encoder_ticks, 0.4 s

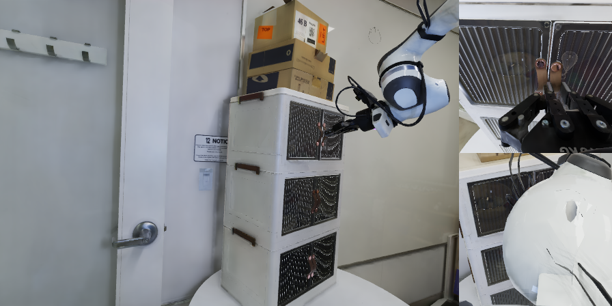R joints -18 0 -6 -124 110 149 56, 646 -235 688, 93 11 -34, 12 -99 0, 20. Camera 152 570 628, 82 -57 -4, -57 -82 5
1838,2045,1977,638,3301,3747,2686,20

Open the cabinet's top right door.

1824,2000,1966,594,3195,3752,2761,0
